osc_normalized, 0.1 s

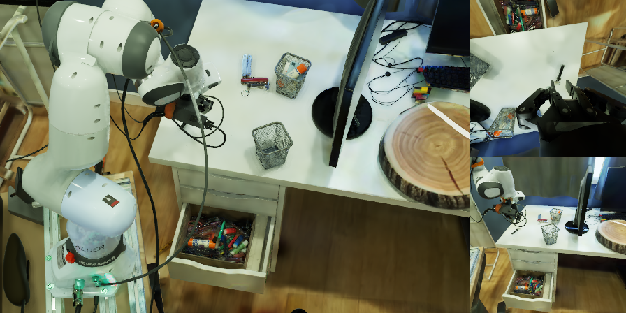R 289 426 115, 4 28 -96, -86 50 11, 34. Camera 183 -659 1476, 12 55 -83, 98 -21 0

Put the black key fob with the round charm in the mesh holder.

[-0.015, 0.013, -0.029, -0.018, -0.005, -0.016, 0.21]
